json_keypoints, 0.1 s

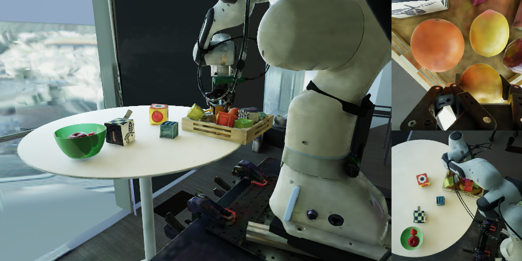R 521 -497 45, -1 1 -100, 64 77 0, 56. Camera -82 476 325, 58 -75 -31, -79 -61 0
{"arm": {"points": [522.7, -497.8, 165.3, 496.9, -526.1, 45.3, 545.8, -467.5, 45.3]}}

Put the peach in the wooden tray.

{"arm": {"points": [525.3, -501.4, 151.3, 513.2, -514.9, 31.3, 536.2, -487.3, 31.3]}}
